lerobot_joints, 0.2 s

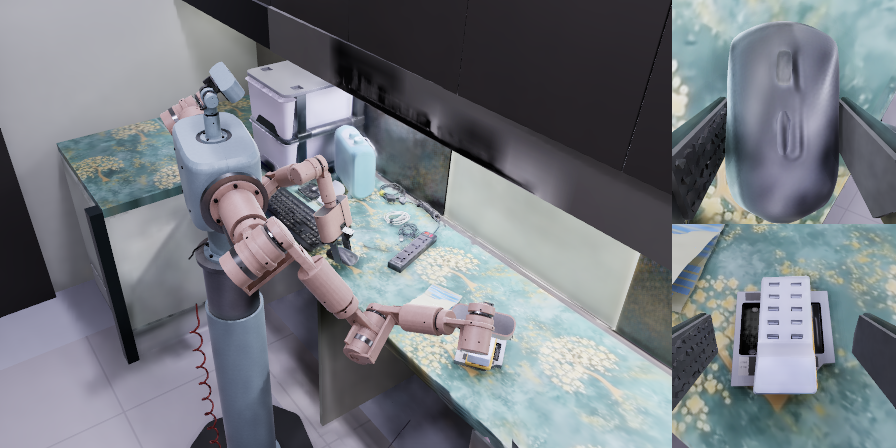R joints -57 76 143 -83 25 117 -87, 561 -483 125, 45 46 -77, 73 -69 1, 81. L joints -114 -102 154 -103 -14 109 -20, 381 54 50, 15 -21 -97, -80 -60 0, 57. Camera -258 -1453 1292, 31 76 -56, 93 -38 0
{"right_j1.pos": -57.4, "right_j2.pos": 76.2, "right_j3.pos": 142.8, "right_j4.pos": -83.2, "right_j5.pos": 24.8, "right_j6.pos": 117.2, "right_j7.pos": -87.0, "right_grip.pos": 99, "left_j1.pos": -114.0, "left_j2.pos": -102.4, "left_j3.pos": 154.4, "left_j4.pos": -103.1, "left_j5.pos": -14.0, "left_j6.pos": 109.0, "left_j7.pos": -19.7, "left_grip.pos": 69}

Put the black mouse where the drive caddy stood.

{"right_j1.pos": -57.6, "right_j2.pos": 76.3, "right_j3.pos": 142.9, "right_j4.pos": -82.9, "right_j5.pos": 24.9, "right_j6.pos": 117.2, "right_j7.pos": -87.0, "right_grip.pos": 100, "left_j1.pos": -113.8, "left_j2.pos": -102.3, "left_j3.pos": 154.7, "left_j4.pos": -103.4, "left_j5.pos": -13.8, "left_j6.pos": 109.1, "left_j7.pos": -19.5, "left_grip.pos": 56}
